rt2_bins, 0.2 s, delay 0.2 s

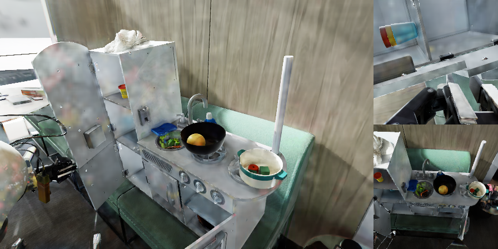R 639 171 299, 74 -65 -15, 3 26 -97, 28. Camera -162 -318 880, 90 -2 -43, -3 -100 0

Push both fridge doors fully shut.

0 126 105 129 132 114 124 176
